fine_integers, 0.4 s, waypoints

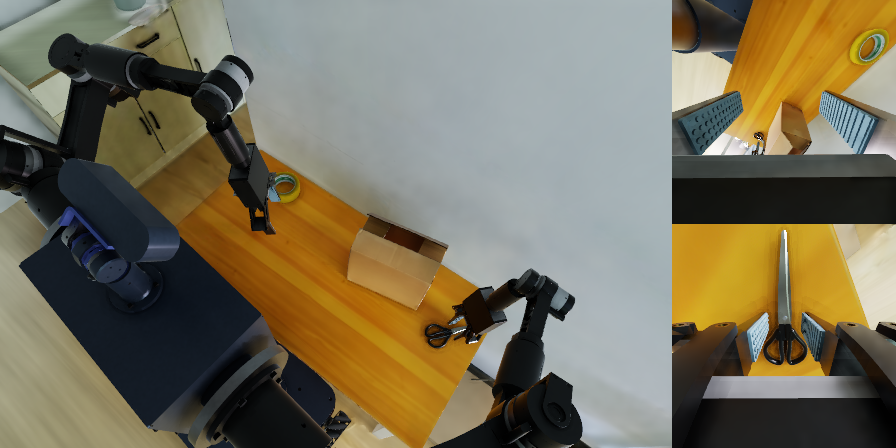R 503 -387 27, -15 11 -98, -57 -82 0, 38. L 302 103 359, 11 -14 -98, 77 63 0, 82. Camera 33 -323 1171, 38 32 -87, 67 -74 1
50335,-38658,2713,-29310,9195,2649,3845,30228,10322,35862,12752,26878,-1217,8207

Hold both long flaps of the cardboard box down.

50297,-38637,3656,-29309,9196,2650,4494,30231,10322,35863,12751,26878,-1218,8398
